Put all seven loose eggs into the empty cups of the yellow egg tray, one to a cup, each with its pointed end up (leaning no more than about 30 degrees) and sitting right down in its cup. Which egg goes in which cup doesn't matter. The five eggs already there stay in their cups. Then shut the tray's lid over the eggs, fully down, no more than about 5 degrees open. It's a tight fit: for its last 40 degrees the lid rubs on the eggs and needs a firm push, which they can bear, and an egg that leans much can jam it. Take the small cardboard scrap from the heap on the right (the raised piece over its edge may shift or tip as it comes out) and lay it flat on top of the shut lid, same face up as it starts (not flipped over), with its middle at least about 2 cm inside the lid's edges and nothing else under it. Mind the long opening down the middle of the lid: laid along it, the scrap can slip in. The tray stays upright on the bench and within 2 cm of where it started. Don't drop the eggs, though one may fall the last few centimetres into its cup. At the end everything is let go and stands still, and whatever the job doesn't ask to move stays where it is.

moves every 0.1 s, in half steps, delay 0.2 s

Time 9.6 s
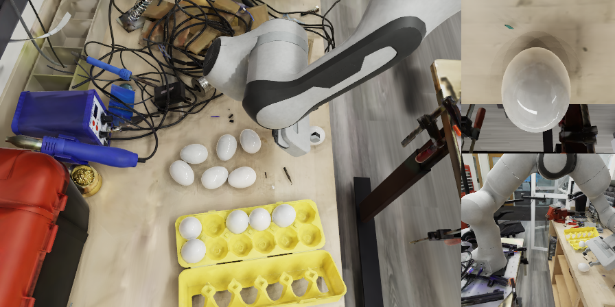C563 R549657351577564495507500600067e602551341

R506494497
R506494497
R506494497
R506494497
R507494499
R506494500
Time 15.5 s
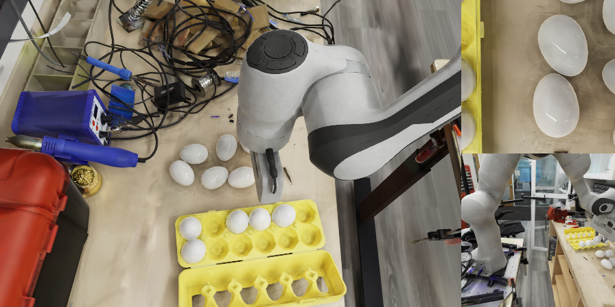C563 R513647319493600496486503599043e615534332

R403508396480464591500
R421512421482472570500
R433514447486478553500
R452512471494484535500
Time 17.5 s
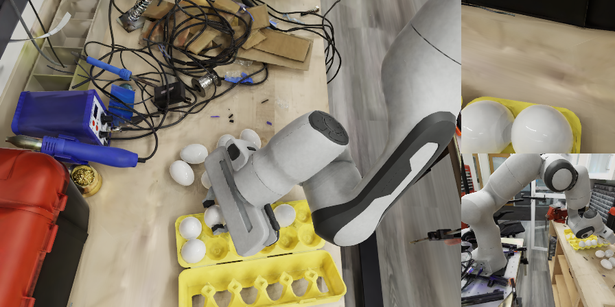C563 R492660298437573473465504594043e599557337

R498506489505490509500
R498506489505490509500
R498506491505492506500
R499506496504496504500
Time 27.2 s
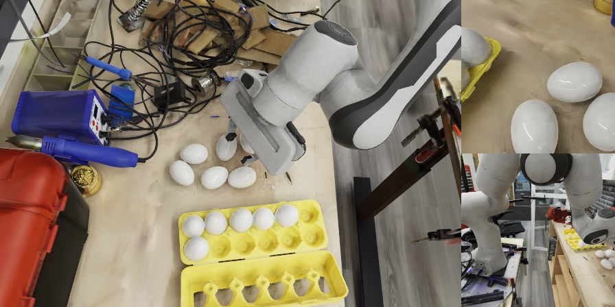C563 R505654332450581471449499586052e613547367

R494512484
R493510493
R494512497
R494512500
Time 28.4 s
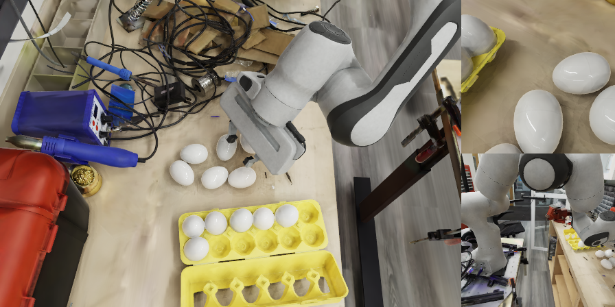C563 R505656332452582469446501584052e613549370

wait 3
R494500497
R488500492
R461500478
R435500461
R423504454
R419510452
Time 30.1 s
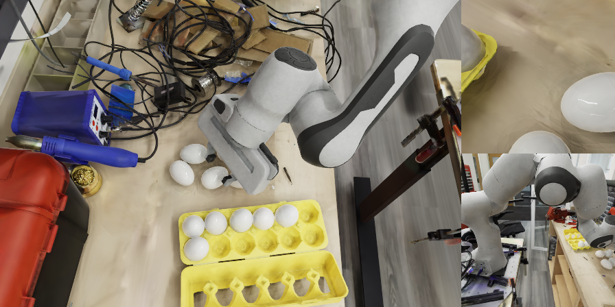C563 R495665324454583468445502583052e604560365

R486520496503502506500
R486520496
R486518496503502506500
R486516496
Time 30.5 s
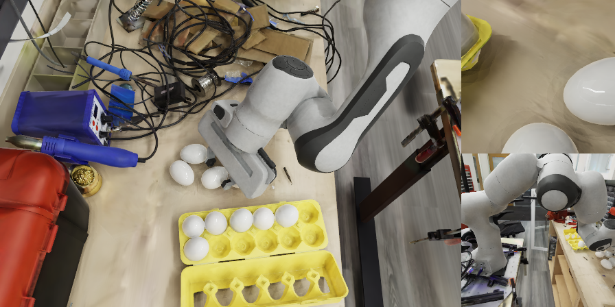C563 R494669324454583468445502583052e603564365

R486514496
R487512498
R487508498
R487504498
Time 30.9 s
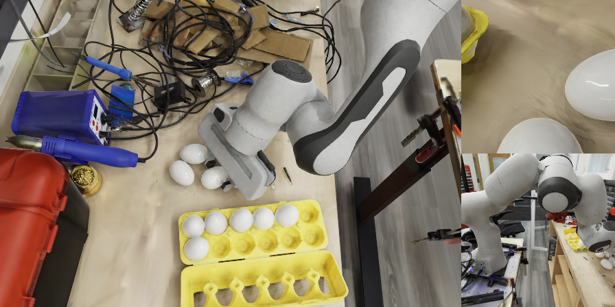C563 R494672324454583468445502583052e602565365

R487502498
R489500497
R490502495
R493502495
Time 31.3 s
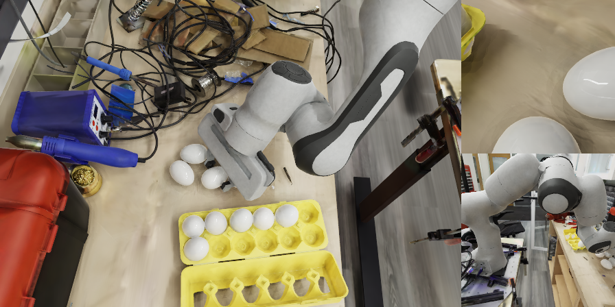C563 R494672324453583468445501583052e602566364

R496502498
hold
hold
hold
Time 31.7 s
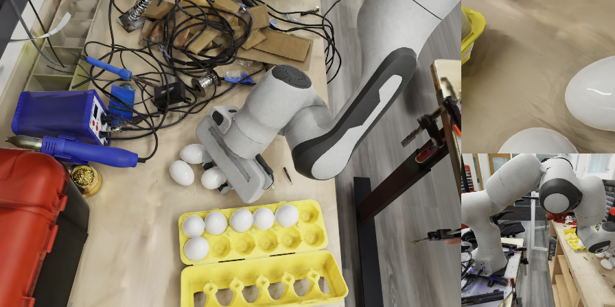C563 R492672323452582469444499583052e601566363

hold
hold
hold
R503498500499502499488
R501498499499502499488
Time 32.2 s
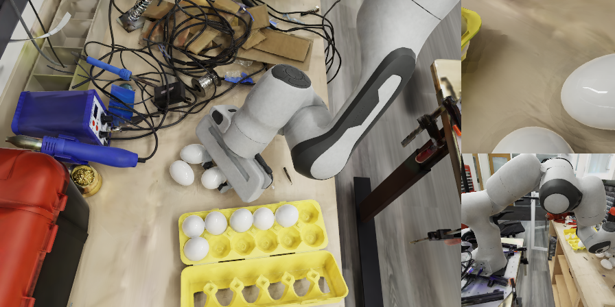C563 R492673324452582469445499583052e601566363

R501494499
R501490499
R503482497
R503474497500500500506
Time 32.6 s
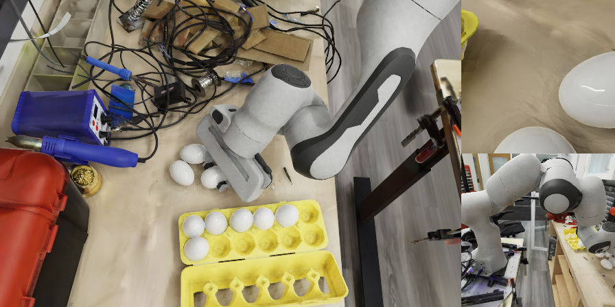C563 R492673324452582469446500584044e601566363

R503464497
R503456500
R510440499502502496500
R517426498503504492500
R543400488513516475500
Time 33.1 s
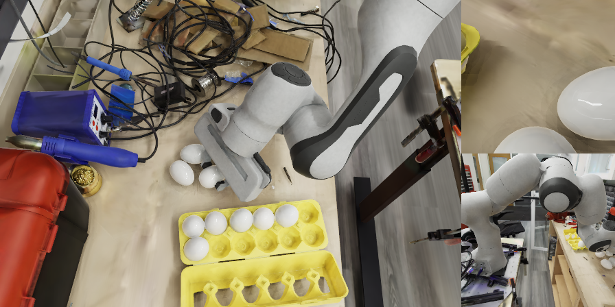C563 R491670324450581469447500585044e601564362

R568376477522528459500
R601382460532546434500
R623392448538560417500
R639418442535570407500
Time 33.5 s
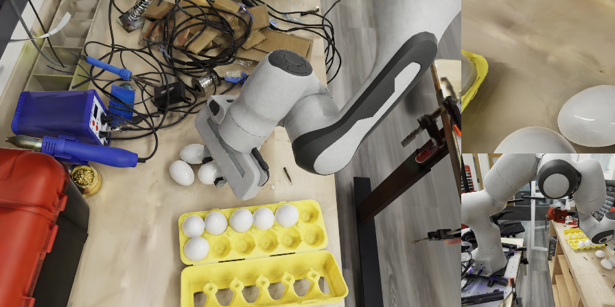C563 R493660321458587475455504589044e604554356

R645448442528576402500
R641478448515576400500
R627500456505578398500
R614510456491578398500
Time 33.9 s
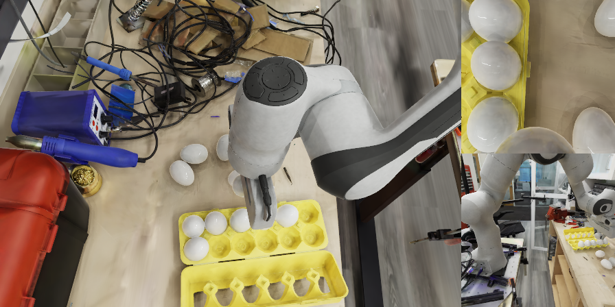C563 R513647309501600497490503599044e611537336

R604512454481578398500
R593512451472572407500
R586510452468568413500
R567508467469554433500
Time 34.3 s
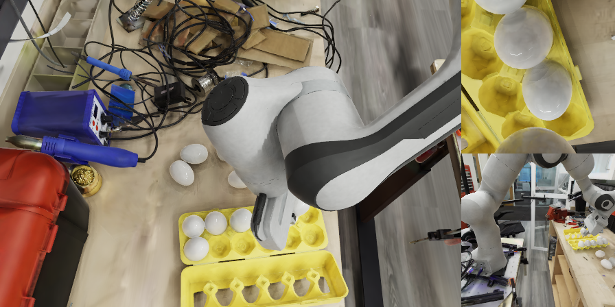C563 R531646300543589486527502596044e610539332

R552504477476540449500
R532514490485524468500
R520526495491512481500
R514548498496504490500
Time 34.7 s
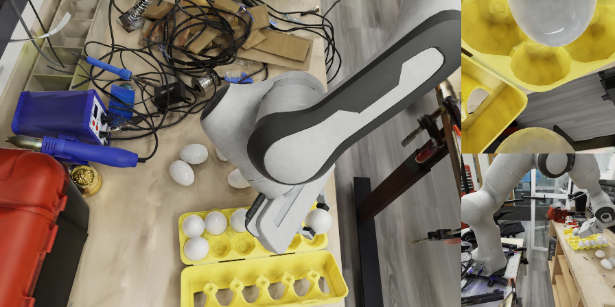C563 R542649293563563455557501582044e604547337

R511566498499502493500
R506562500
R504554502
R500536503
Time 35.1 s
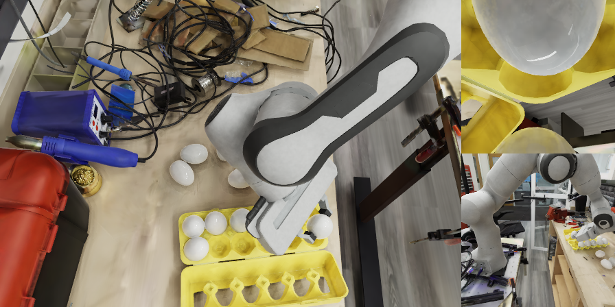C563 R544656292565558451561500580044e602551339

R498524504
R497516506
R497514506
R498512507
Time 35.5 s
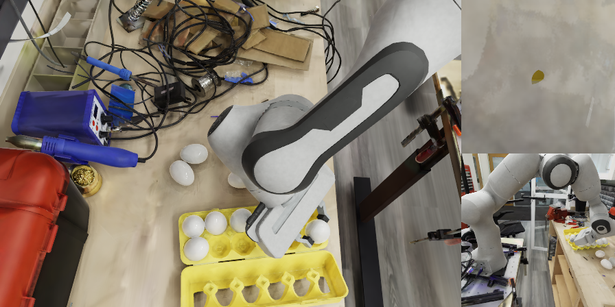C563 R544662292565557450562499579044e600555339

R500512506
R500510506
R500508506
R501506507
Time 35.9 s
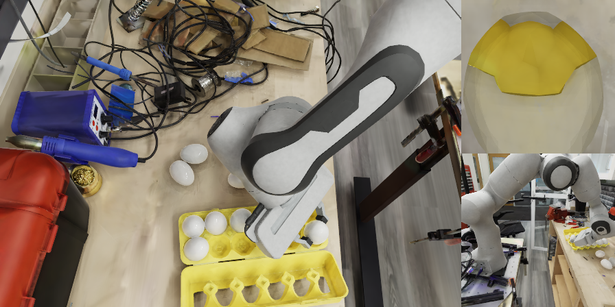C563 R544664292565557449562499578044e599556339

R501504507
R501504507
R501504507
R501504507
R501502507
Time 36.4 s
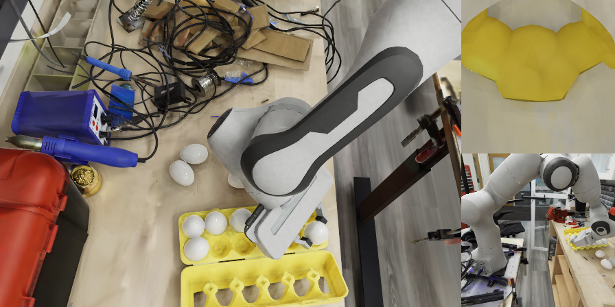C563 R544664291565557449562500579044e599556339

R501502507
R503500506
R503498503
hold
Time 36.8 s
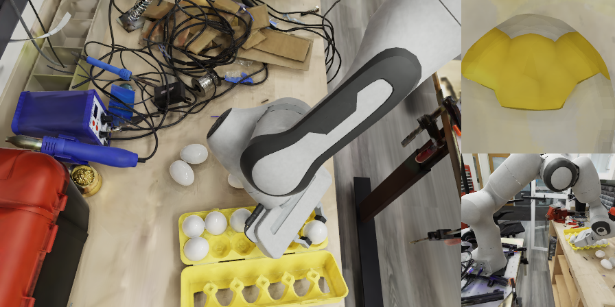C563 R544665292565557450561500579044e599557339

hold
hold
hold
hold
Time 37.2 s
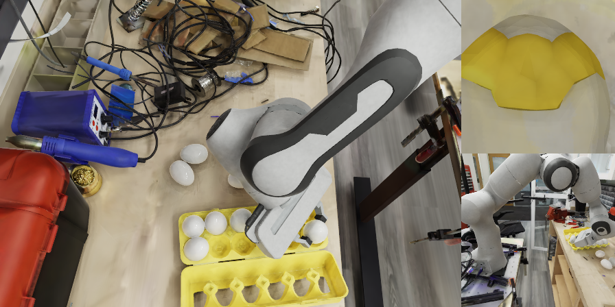C563 R544665292565557451560500580044e599557339

R500500500500500500514
R500500500500500500508
hold
R500500500500500500495
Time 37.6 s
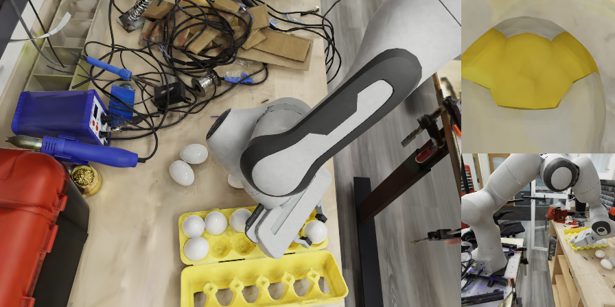C563 R544665292566557451560500580052e599557339

R500500500500500500505
hold
hold
hold
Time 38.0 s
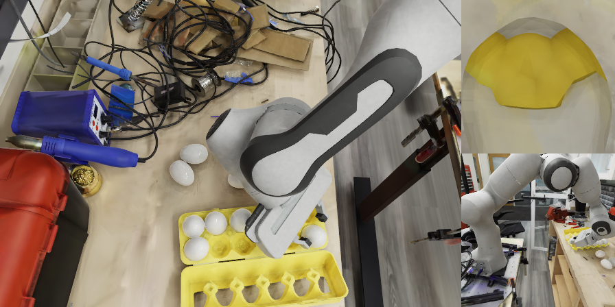C563 R544665292566557451560500580051e599557339

R500492500
R500484500
R497452506501496501500
R494424508501492501500
R477412531505472509500
R462410550509454516500
R436436579511424527516
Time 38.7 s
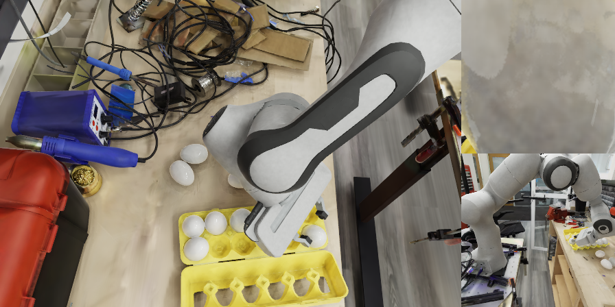C563 R544660293567557453557500582051e599556339

R416464598511404536516
R399490610506388540508
R390508610501382540500
R388518612492380539500
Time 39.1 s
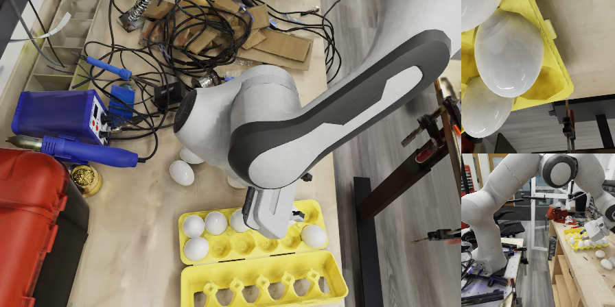C563 R535649307570570485521499598068e600554336

R387520613485378537500
R389526616477380534500
R395530619473380533500
R418536603472396525500
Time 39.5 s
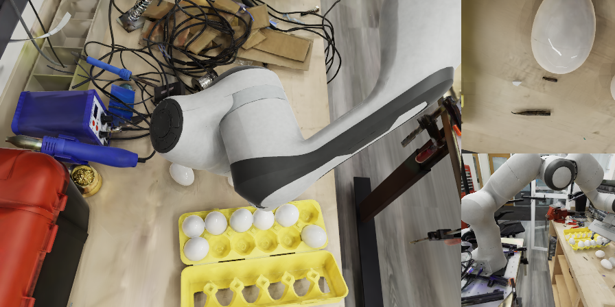C563 R517650325550583525458498591066e598557333

R440540589472410517500
R472528558480438510500
R489518529484460506500
R501508501490478504500
